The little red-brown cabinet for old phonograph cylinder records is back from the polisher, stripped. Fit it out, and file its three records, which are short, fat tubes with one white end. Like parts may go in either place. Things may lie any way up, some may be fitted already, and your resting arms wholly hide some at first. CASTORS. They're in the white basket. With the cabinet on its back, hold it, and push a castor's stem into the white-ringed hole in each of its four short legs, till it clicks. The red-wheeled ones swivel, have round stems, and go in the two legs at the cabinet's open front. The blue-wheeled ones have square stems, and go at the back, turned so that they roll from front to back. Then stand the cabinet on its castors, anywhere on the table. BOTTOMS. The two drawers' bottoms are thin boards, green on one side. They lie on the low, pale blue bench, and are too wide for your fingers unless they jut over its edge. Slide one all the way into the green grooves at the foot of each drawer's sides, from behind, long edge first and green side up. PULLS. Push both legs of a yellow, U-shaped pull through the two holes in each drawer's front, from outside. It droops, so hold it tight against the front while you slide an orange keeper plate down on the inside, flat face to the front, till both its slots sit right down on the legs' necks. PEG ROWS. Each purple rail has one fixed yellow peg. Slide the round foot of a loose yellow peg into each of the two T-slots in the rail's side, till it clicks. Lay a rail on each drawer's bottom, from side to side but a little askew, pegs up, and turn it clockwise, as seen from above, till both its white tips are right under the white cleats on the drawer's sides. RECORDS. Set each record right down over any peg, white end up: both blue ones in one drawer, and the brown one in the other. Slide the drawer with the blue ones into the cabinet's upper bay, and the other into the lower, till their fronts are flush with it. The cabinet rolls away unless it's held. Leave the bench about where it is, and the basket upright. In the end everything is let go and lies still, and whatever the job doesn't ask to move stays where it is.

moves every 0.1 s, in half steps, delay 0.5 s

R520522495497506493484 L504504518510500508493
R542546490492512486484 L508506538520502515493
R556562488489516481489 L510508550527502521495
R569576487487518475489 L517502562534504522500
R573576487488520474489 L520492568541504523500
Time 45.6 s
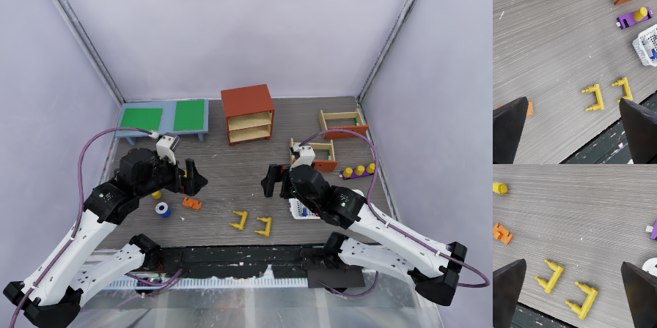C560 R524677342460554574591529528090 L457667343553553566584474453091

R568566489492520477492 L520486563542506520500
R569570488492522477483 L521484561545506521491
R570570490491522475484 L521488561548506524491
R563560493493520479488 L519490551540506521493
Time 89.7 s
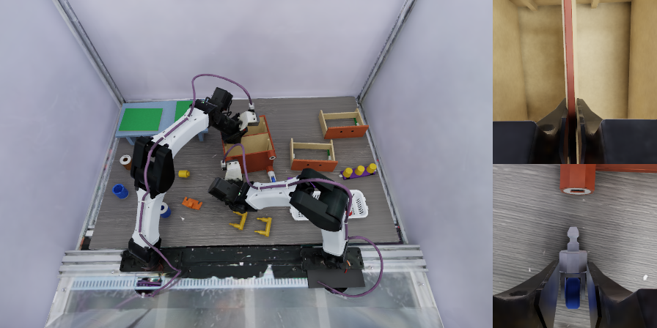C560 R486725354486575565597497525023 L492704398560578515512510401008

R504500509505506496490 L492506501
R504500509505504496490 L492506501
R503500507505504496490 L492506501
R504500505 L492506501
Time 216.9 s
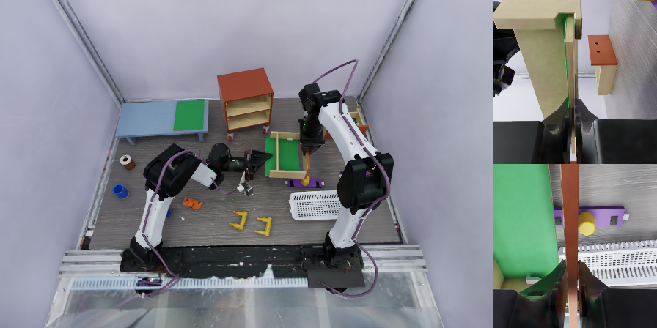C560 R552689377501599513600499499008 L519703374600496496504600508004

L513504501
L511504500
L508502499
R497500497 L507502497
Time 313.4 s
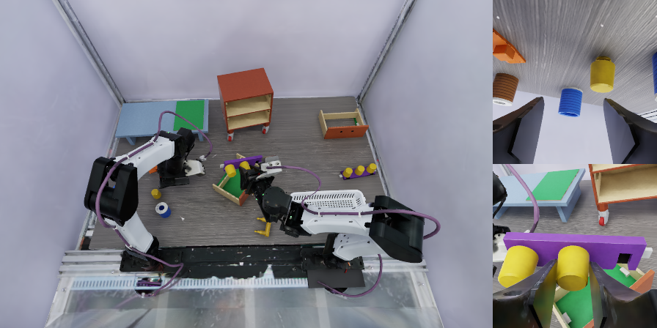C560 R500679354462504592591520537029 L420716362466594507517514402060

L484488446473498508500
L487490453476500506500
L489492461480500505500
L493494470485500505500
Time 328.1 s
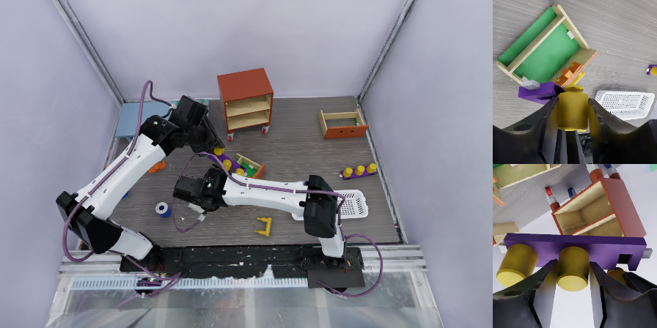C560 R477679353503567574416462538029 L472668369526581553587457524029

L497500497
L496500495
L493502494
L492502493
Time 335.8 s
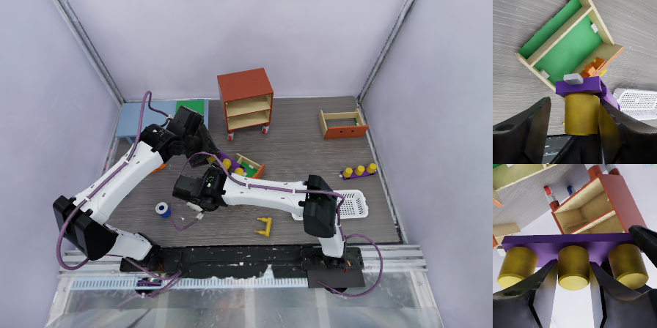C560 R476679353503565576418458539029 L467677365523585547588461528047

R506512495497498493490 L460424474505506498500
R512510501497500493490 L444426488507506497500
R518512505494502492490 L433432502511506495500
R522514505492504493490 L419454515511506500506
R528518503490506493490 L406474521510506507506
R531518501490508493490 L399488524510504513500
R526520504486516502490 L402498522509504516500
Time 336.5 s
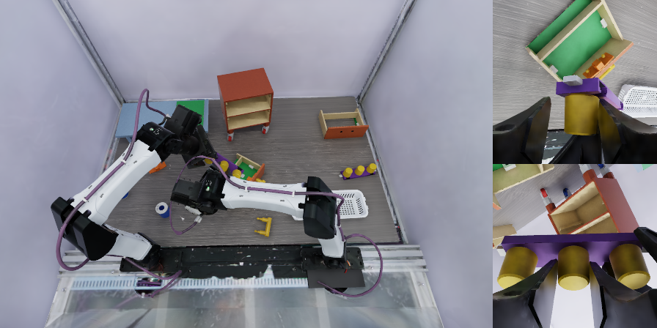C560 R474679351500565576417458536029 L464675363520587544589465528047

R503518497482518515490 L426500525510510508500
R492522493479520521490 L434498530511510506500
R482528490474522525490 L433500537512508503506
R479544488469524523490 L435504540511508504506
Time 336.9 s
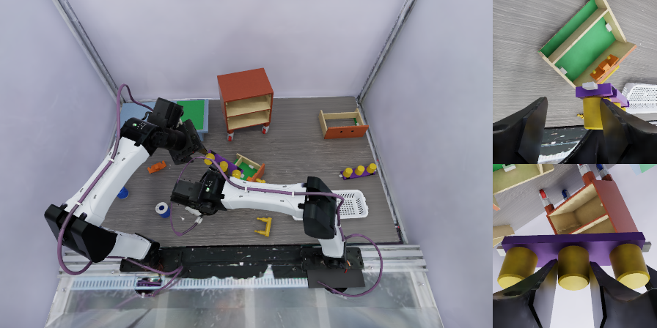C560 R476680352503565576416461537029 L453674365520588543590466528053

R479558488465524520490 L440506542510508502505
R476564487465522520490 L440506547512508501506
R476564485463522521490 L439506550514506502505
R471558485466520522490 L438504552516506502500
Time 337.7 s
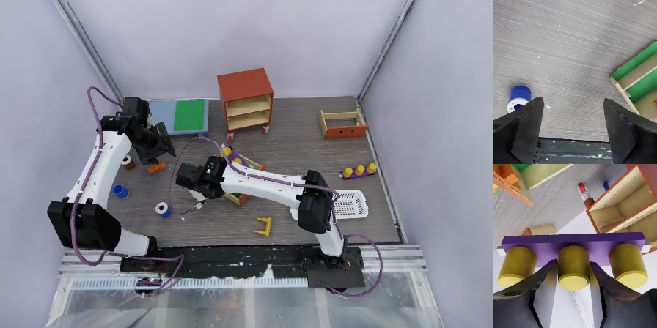C560 R484681357515574566433459562029 L425684370504593536594484531062

R464556488465520525490 L429502561518502505507
R463554486467518524490 L430498563519502507505
R464556483465520525490 L424498565519502509500
R462556484466520526490 L419494569520502511500
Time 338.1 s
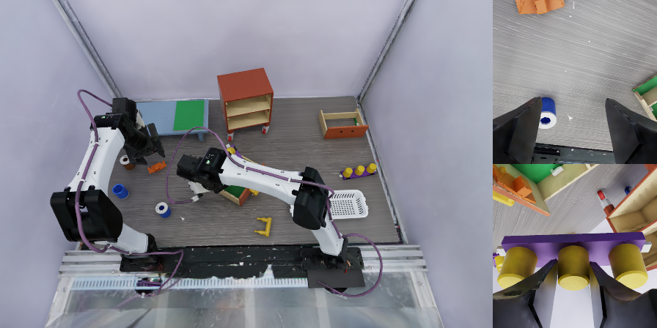C560 R485683358517580557445459573029 L413690373499595532594490533064

R460554485466520526490 L418486572522500510500
R461556487465522529490 L414484576523500512500
R460558490462526533490 L412484577522500514500
R458562490460528533490 L415486574522500514500
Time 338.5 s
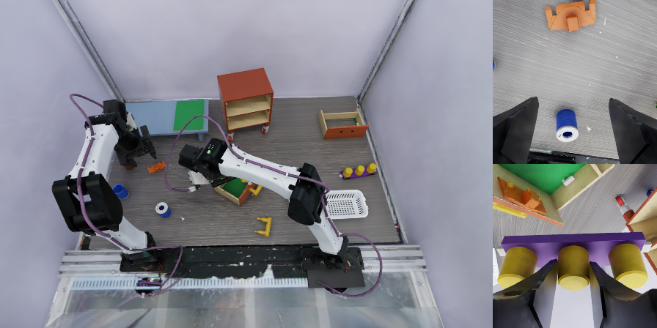C560 R486685361517586548459462583029 L402697375496596527594495534070

R456562491459530536490 L418486570522500514500
R454560490457530537490 L425482567523500512500
R453560488458530539490 L431476566523502512500
R450556492459530540490 L439470565525502511500
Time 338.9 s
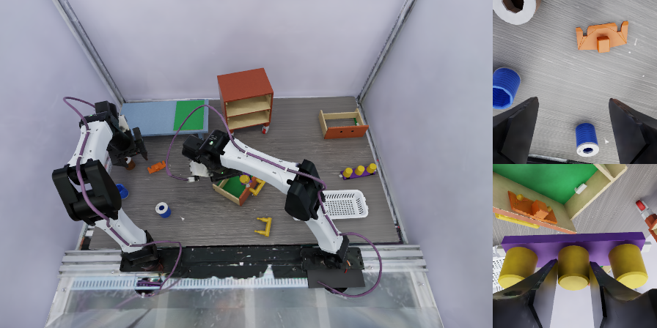C560 R488688363515591538474467591029 L391703378492597522594499535070

R449554494461530540490 L449468562525502511500
R447558500464528541490 L460466558526500508500
R444558503467524539490 L467462554525498506500
R443552500474516534490 L473460552527498506500
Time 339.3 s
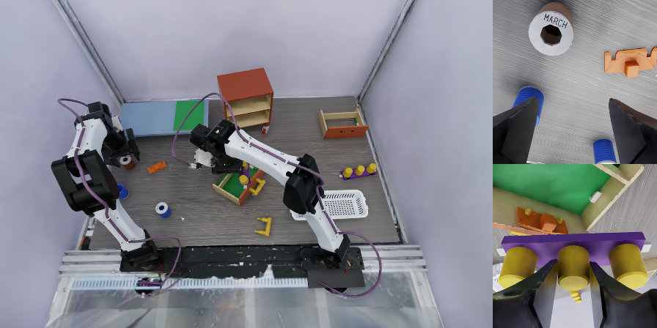C560 R490693366511596524496476597029 L381708381488597519594505535070

R444554492479506527490 L475458551527498506500
R444558484481498522490 L478456549526498504500
R447560480481494517490 L480458548526498504500
R446554483484492518490 L480458548526498504500
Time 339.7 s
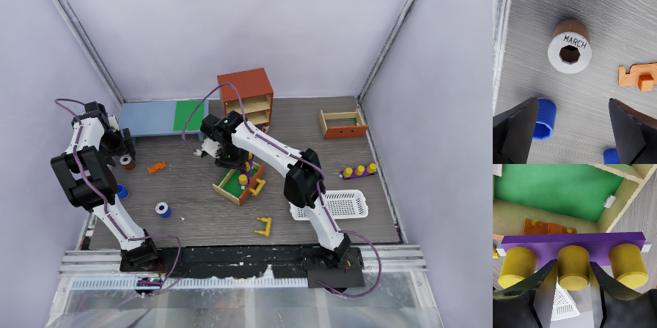C560 R493697369504599511517488598029 L377710382486597518594507534070

R448550486486492517490 L480458548526498504500
R450552486488492517490 L483460545523498503500
R452550487488494517490 L491470533516500502500
R450544487488492517490 L501484517511502500500
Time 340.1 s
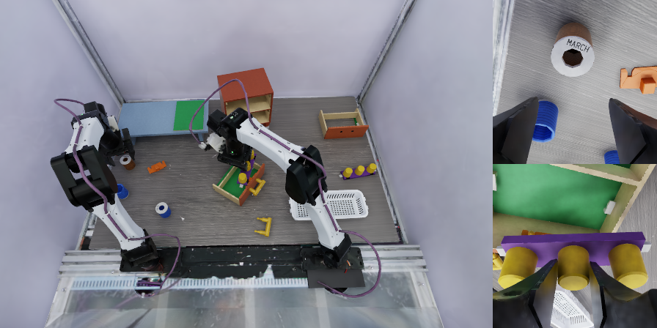C560 R494701372499600507526493596029 L376710383485597519594507534070

R452542487488492517490 L505494506
R451540485488492517490 L506498499
R451540485488492517490 L506498495
R451538485488492517490 L506500493
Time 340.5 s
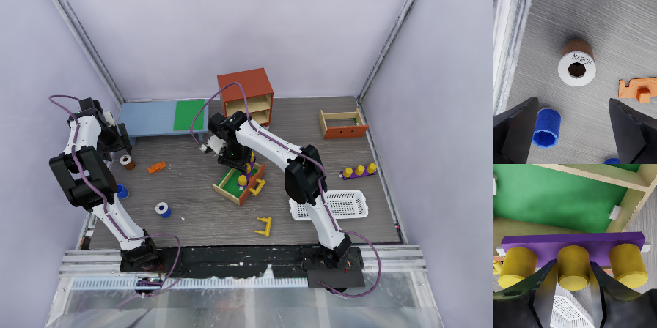C560 R494703371499600506526494596029 L373706387482595526593507536070

R451538485487492515490 L504500494
R451538485488492517490 L504500494
R451538485488492517490 L504500494
R452538487487492515490 L504500494
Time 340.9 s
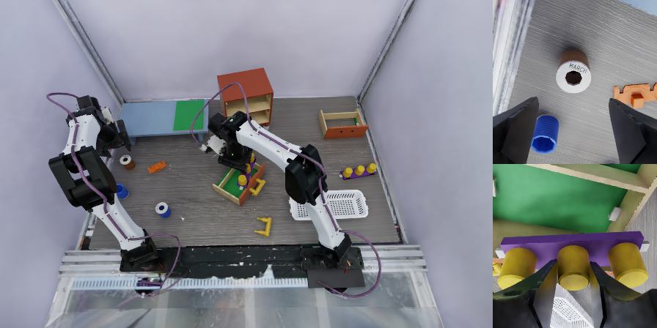C560 R494704371499600506526494596029 L373705390483594529593506536070

R454536486487494515490 L502498495
R454536486487494515490
R454536486487494515490
R454536486487494515490
R456534485489496514490
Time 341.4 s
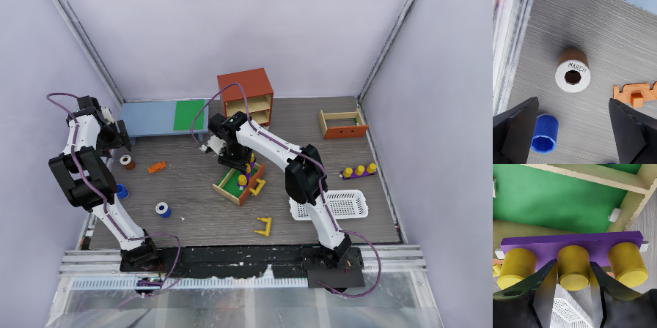C560 R494704372499600506526494596029 L373705389483594529593505536070

R456534485489496514490
R456534485489496514490
R456534485489496514490
R456534485489496514490
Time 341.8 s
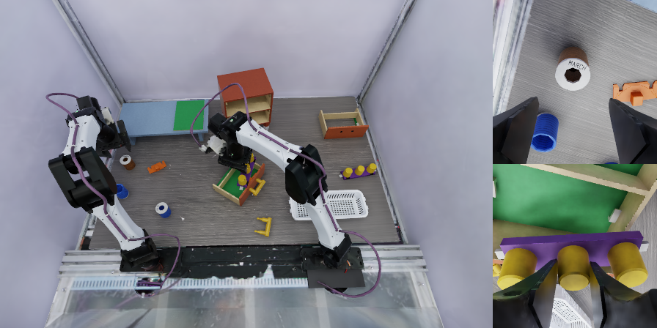C560 R494704372498600506525494597029 L373705389483594530593505536070

R457534487489496514490
R456534485489496514490
R456534485489496514490
R456534485489496514490
R457534487489496514490
R500500500500500500490 L500500500
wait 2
R497502497
R492496497 L497510503
R486490498496500502490 L496520506
R476490495494498505490 L494530511
R465490492493496510490 L491542515503498501500
R461492487491496515490 L490550518
R454494481491494519490 L489558520
R452498482492494521490 L489558520
R453500484494494520490 L489556520
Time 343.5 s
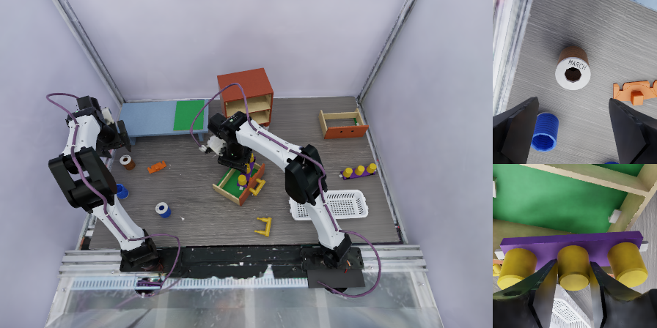C560 R493704372499600506525495597029 L373705389483594529593506535070

R465498485496496515490 L491546515
R476502487496496511490 L493542514
R484502490497498508490 L492538512
R487502491496498506490 L493540510498498501500
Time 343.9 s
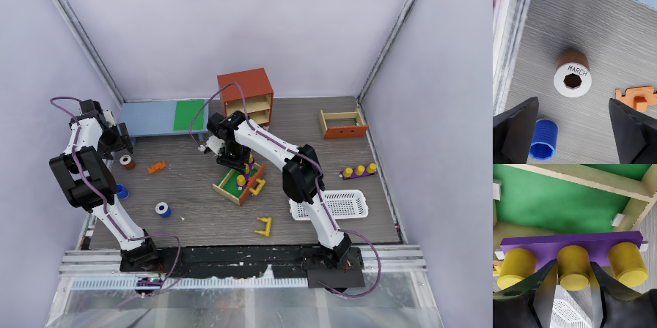C560 R492705371497600503525497597029 L373709389483594530593506535070

R486498489496498506490 L496540506
R488496488496498506490 L497542503495498498500
R492500486495498504490 L499542503
R493500484495498504490 L499540503
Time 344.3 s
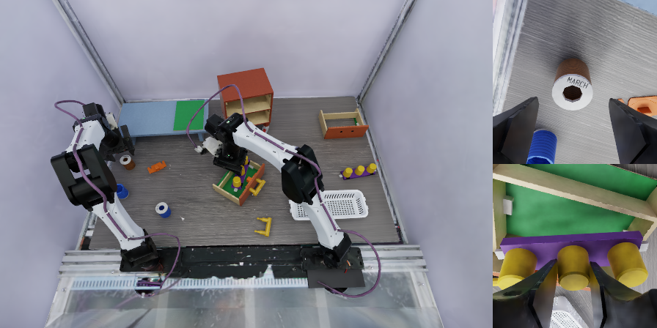C560 R489707371493600503524499597029 L373713390483594530593506535070

R490494487495498504490 L499534503
R488488488496498506490 L498528505
R489484490496498506490 L496524506
R489484490496498506490 L496524506
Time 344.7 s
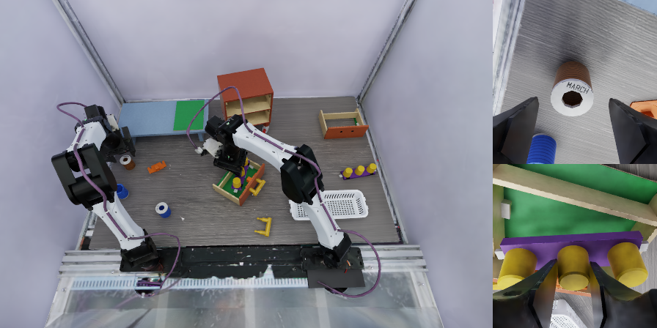C560 R489709371493600502524499597029 L373716390483594530593506535070

R487484491496498506490 L496524506
R490484492498498505490 L498522505
R490484493 L499514503
R494486496 L498504501
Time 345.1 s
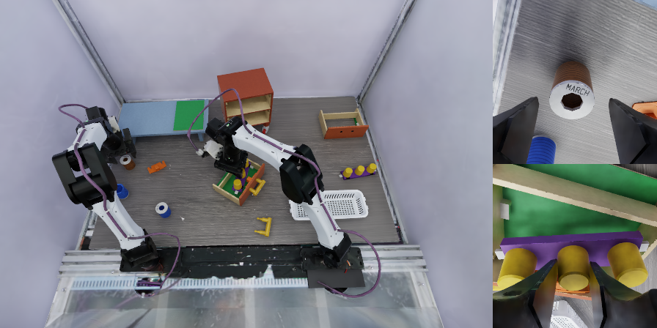C560 R489710370494600501524500597029 L373717390483594529593506535070

R497488499 L499498503
R500490500
R503494501
R503496501
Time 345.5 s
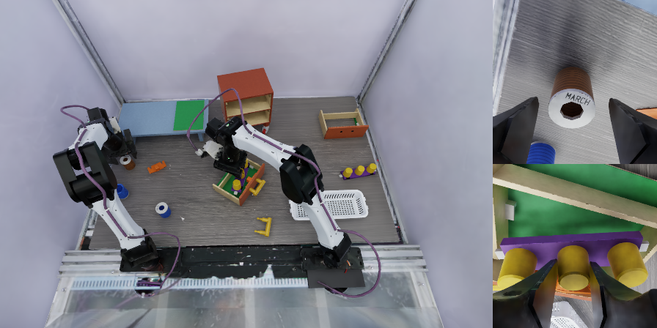C560 R488710369493600500523502597029 L373720390484594528593505535070

R501496502
R501496502
R501496502
R501496502
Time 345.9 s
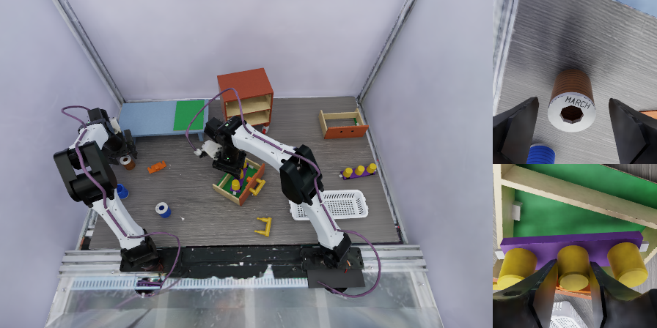C560 R487709369492600500523502597029 L373721391484594528593505535070

R501496502
R501496502
R501496502
R501496502
R501496502
R501496502
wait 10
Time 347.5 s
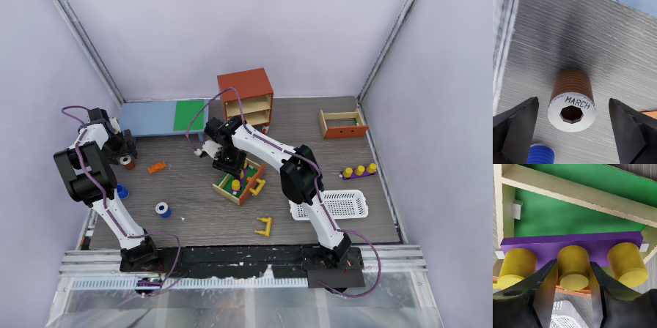C560 R488709369492600500523502597029 L372721391484594528593505536070

hold
L500498500500502500460
L500498500500502500460
L500498500500502500460
L500498500500502500460
L499498503500500500460
L499498503502500499460
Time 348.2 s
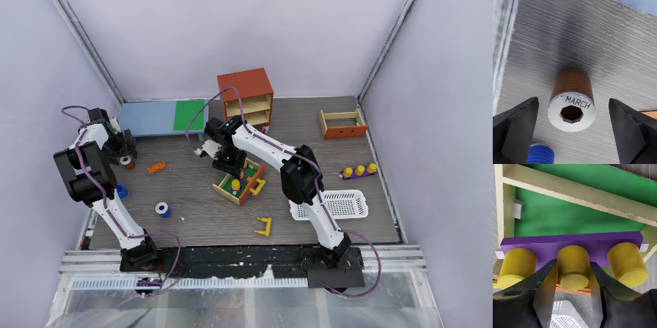C560 R488709369491600500523502597029 L373721390484595528593505536065

R500502504501504506490
R498504510502508510490
R497504512504512514490
R490498516506512517490
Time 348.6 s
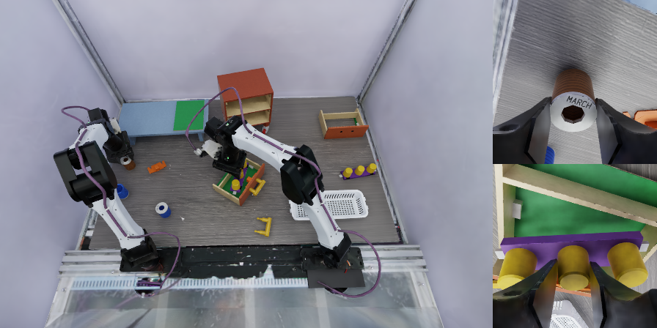C560 R488709369491600500523502597029 L373721390484595528593505536043

R495496513505510515490
R501496506501508513490
R506498499499506507490
R504500498496504506490
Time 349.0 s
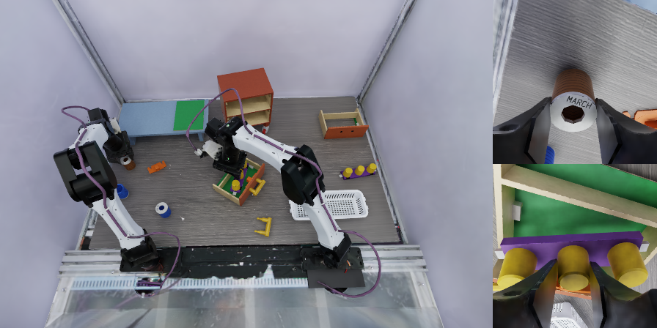C560 R488709369491600501524502597029 L373721390484595528593505536043

R499502498497504503490
hold
hold
hold
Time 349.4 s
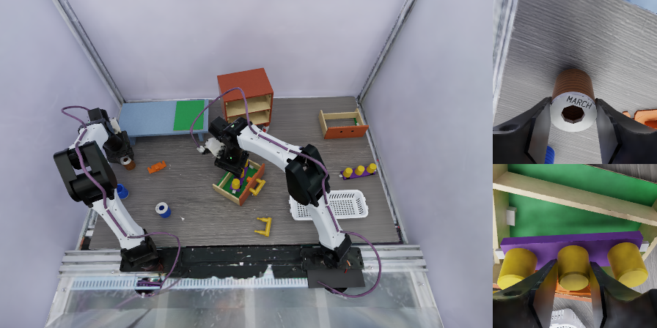C560 R489709370486599504528500596029 L373721390484595528593505536043

hold
hold
hold
hold
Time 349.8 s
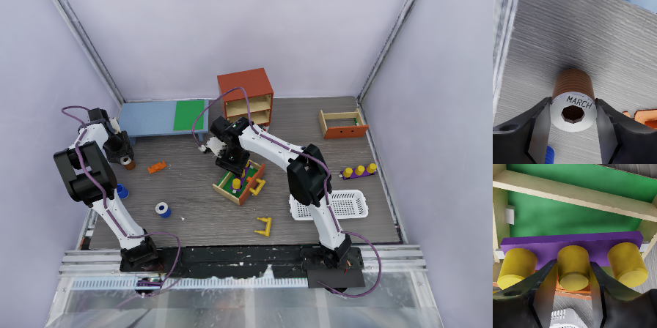C560 R489709370485599504530500595029 L373721390484595528593505536043

hold
hold
hold
R501502502
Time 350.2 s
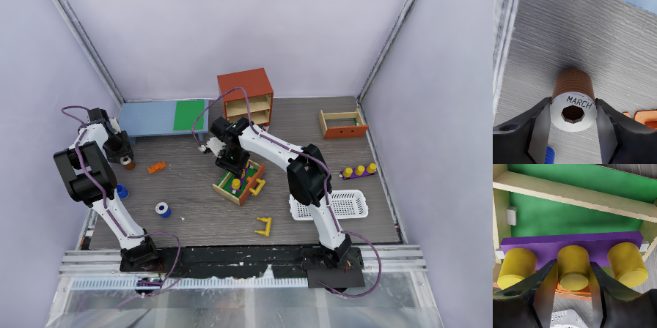C560 R489709370485599504530501595029 L372721390484595528593505536043

R499506503501500502490
R497512503
R497516503
R495518504
R494522505503498503490
R494520505
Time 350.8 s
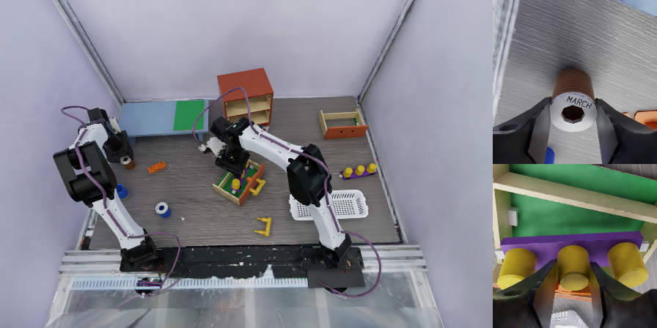C560 R489709370484599503531502595029 L372721390484595528593505536043

R495518504
R495514504501498502490
R496516502
R500520500
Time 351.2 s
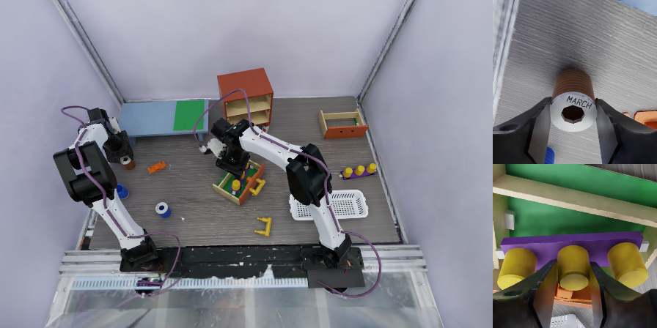C560 R489712370484599503531502595029 L372721390484595528593505536043

R500518500
R500512500
R497504503
R497502503
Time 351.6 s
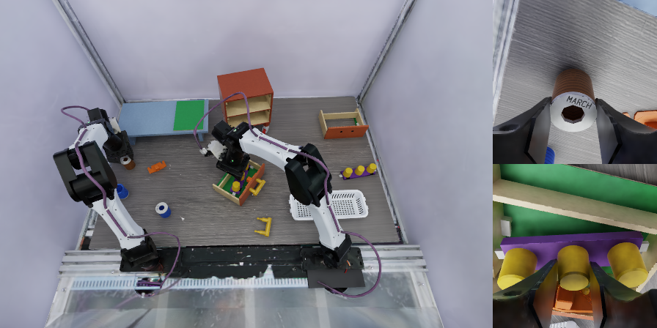C560 R489715370483599503531502595029 L372721390484595528593505536043

hold
hold
hold
hold
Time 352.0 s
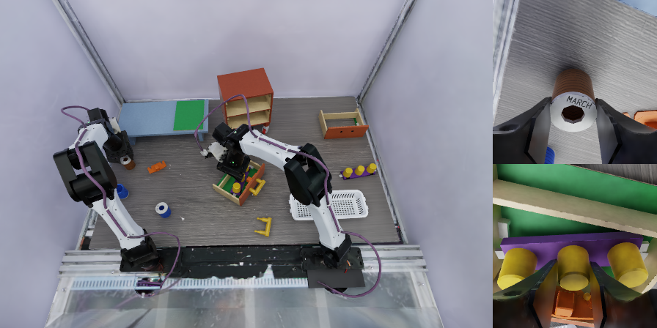C560 R489717370483599503531502595029 L372721390484595528593505536043

R499504503503496497490
R497504503508492494490
R498506501508490494490
R503508501510492493490
R504508498508494494490
R503504497506496493490
R499496498506496495490
R498494501507496497490
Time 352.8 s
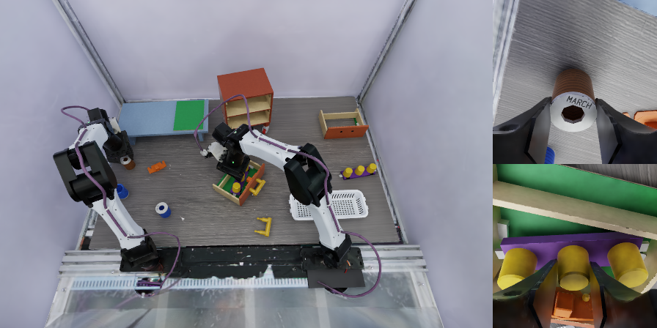C560 R489717370483598504530502595029 L372721390484595528593505536043

R498494501507496497490
R497494499505498498490
R498494501
R501494502
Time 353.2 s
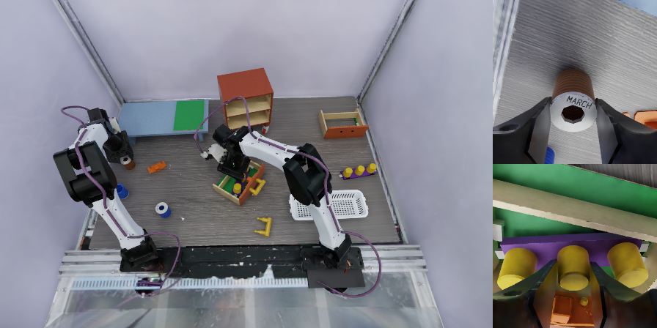C560 R490718370484599504528501596029 L372721390484595528593505536043

R501494502
R501496502
hold
hold
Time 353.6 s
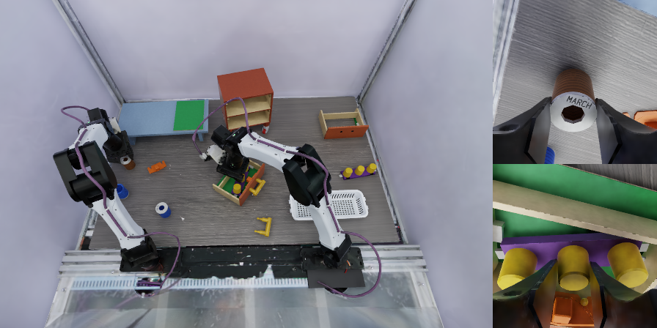C560 R489718369485599506526498596029 L372721390484595528593505536043

hold
hold
R504502498499500494490
R505504498499500487490
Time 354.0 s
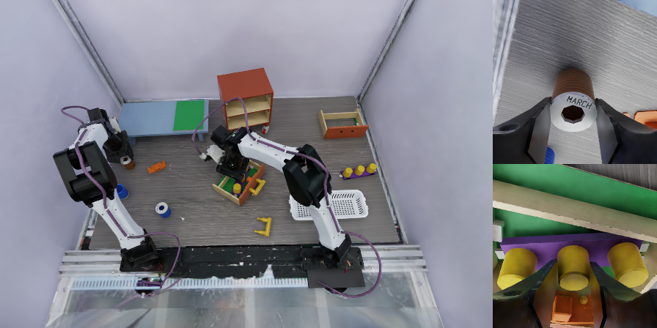C560 R489718370486599507526497596029 L372721390484595528593505536043

R502506499501500487490
R497510499501500487490
R497526497498500490490
R498538496496500491490
R502546495494502492490
R504552494493502490490
R504550494491502491490
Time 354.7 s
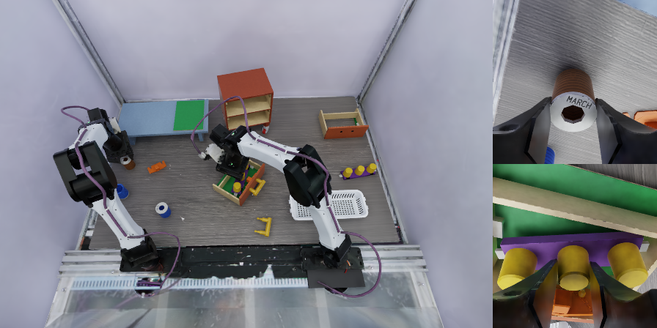C560 R489715370487599509526495596029 L372721390484595528593505536043

R504550494491502491490
R504548494492502493490
R504544494494502492490
R504542494494502492490
R504540494494502492490
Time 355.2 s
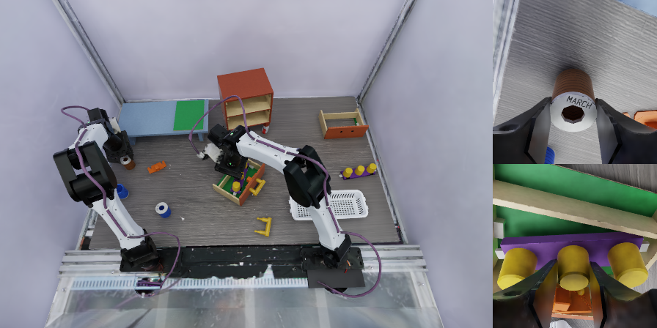C560 R488714370488599510525493597029 L372721390484595528593505536043

R504528494495500494490
R506522495494502496490
R505518496495502498490
R506516495495502498490
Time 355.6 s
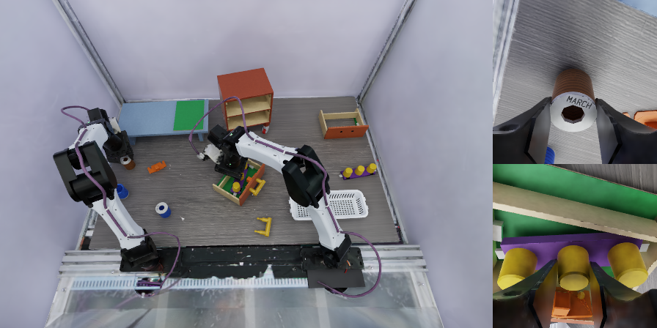C560 R488716370489599510525494597029 L372721390484595528593505536043

R504514494495500498490
R506512493
R506512493
R506512493
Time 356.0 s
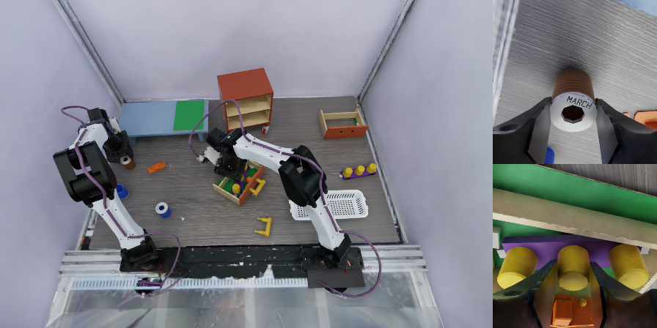C560 R488718370491599510525492597029 L372721390484595528593505536043

R506512493
R504512494
R503512492
R503512492
R503512492
R506512493
R505510496
R504506498497500499490
R501504497
R500500500500500500490
R501500497
R501502497497500499490
R503494497496500500490
R503486497495498502490
R506484495490500507490
R511480495487500510490
R511480495487500510490
R510480493488500508490
R510480493492498506490
R510480493493498503490
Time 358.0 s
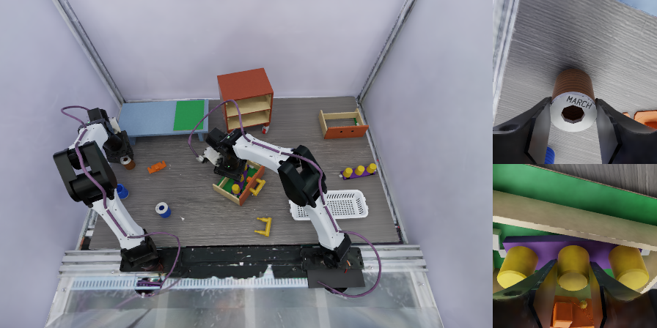C560 R488719370491599510525493597029 L372721390484595528593505536043

R510480493493498503490
R511480495495498502490
R509482496
R507482497
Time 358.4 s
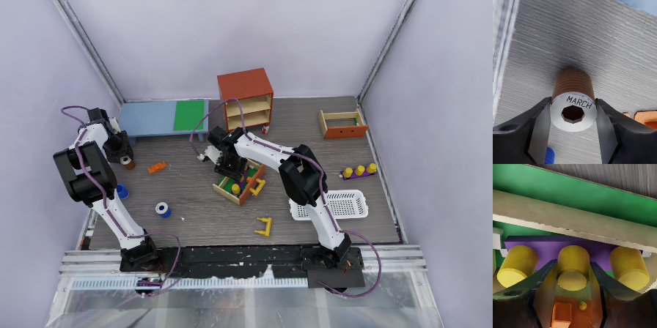C560 R488719370488599507526496597029 L372721390484595528593505536043

R507484497
R507486497
R505486498
R502486499
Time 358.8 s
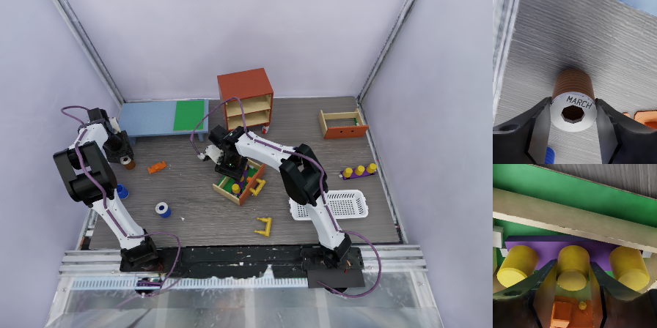C560 R488719370487599505525498597029 L372721390484595528593505536043

R495486504
R488486508507502506490
R487488510507502506490
R487488510507502506490
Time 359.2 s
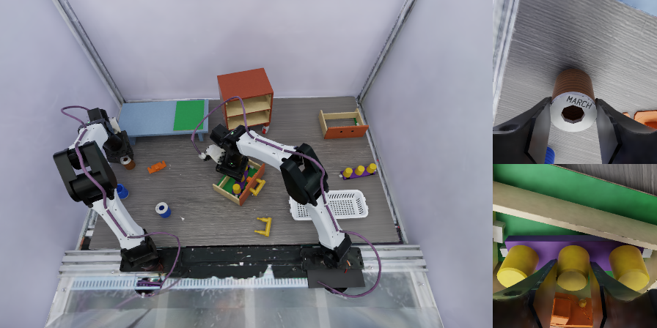C560 R489718370487599503525501597029 L372721390484595528593505536043

R489488509507500506490
R490492511506500504490
R492496510506500504490
R493500510
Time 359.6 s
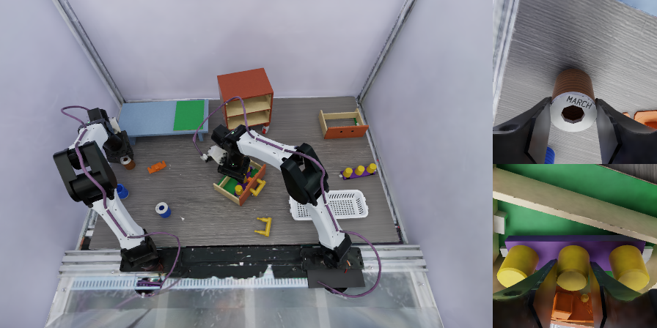C560 R491718369489599500525502597029 L372721390484595528593505536043

R496500506
R497502503
R501502502
hold
